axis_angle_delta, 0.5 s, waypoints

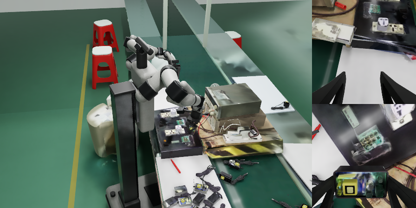R 253 -217 189, -10 11 -99, 73 68 0, 69. L 400 303 225, -14 -77 -62, -98 17 0, 46. Base. Camera -472 -1368 1277, 33 76 -56, 92 -39 0

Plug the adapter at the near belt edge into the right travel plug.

right position: -2.1 6.5 0.1; rotation: 0.04 0.05 1.00 20.1; gripper: 2.7
left position: 0.0 0.0 0.0; rotation: 0.52 -0.41 0.75 0.1; gripper: 4.6
base: 0.0 0.0 0.0
